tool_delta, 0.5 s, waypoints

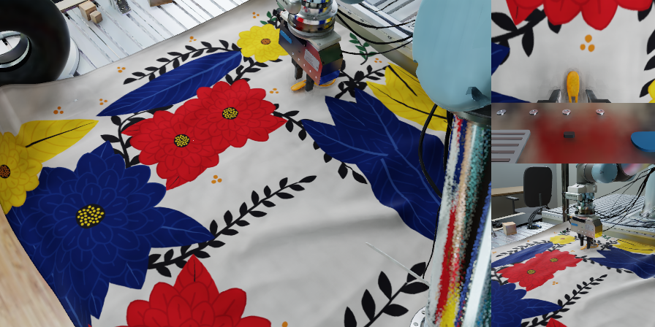R 137 693 738, 1 100 0, -50 0 86, 31. Camera 708, 1 80 60, 100 -2 0

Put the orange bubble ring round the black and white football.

R499500423500500499529
